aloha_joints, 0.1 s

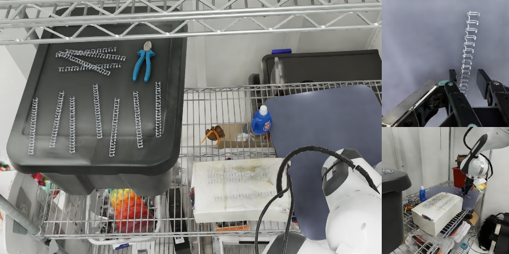R joints -31 61 -4 -78 21 153 -40, 647 -435 27, 27 -6 -96, 17 98 -1, 32. Camera 149 -4 1150, 54 7 -84, 4 -100 -6
[-0.540, 1.072, -0.077, -1.361, 0.373, 2.670, -0.704, 0.36]

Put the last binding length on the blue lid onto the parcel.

[-0.542, 1.105, -0.071, -1.315, 0.381, 2.669, -0.690, 0.36]
